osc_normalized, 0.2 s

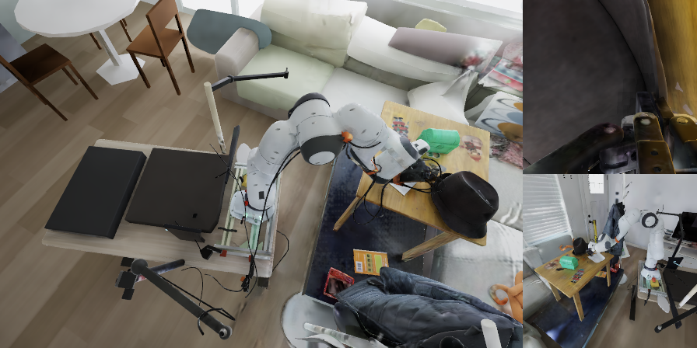R 710 118 573, 82 -25 -51, -44 30 -85, 4. Camera 68 -441 1499, -7 47 -88, 99 15 0

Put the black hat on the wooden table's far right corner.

[0.000, 0.000, 0.000, 0.000, 0.000, 0.000, 0.99]
